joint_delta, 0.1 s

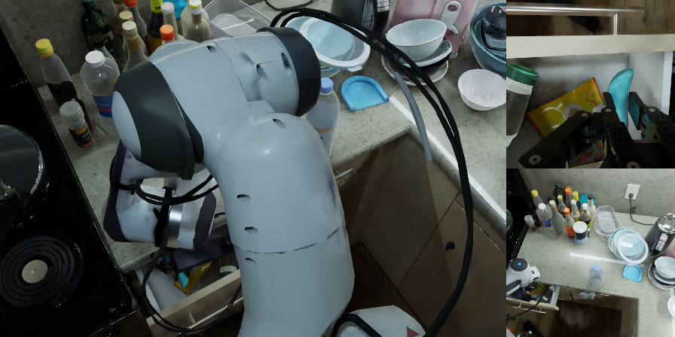R joints 21 37 13 -141 35 168 -33, 307 233 -23, -25 14 -96, -46 85 25, 21. Camera -118 73 1030, 55 0 -83, 1 -100 0

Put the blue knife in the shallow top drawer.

R361608618510530653393479
